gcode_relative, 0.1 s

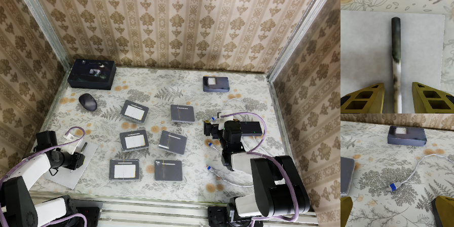R 373 -278 90, 89 2 -45, 4 -100 5, 93. L 230 339 19, 37 -12 -92, -27 -96 2, 29. Camera -83 -50 884, 53 -1 -85, 0 -100 1

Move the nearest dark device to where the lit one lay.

T1 G91 G1 X-4.6 Y2.0 Z2.6 A-1.0 B0.4 C3.3 S93.0
T2 G91 G1 X-1.4 Y-3.7 Z12.5 A-0.1 B0.0 C-1.2 S30.1
